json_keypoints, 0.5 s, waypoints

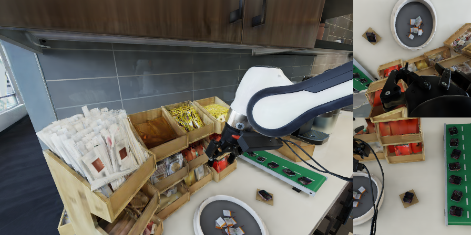R 460 136 196, 25 14 -96, 18 96 19, 88. Camera 167 491 528, 81 -49 -32, -53 -85 -4
{"arm": {"points": [430.0, 119.2, 311.3, 450.0, 84.5, 186.0, 469.6, 188.2, 206.6]}}

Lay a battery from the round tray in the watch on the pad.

{"arm": {"points": [410.3, 156.9, 254.2, 417.1, 112.7, 130.6, 434.1, 218.4, 140.4]}}
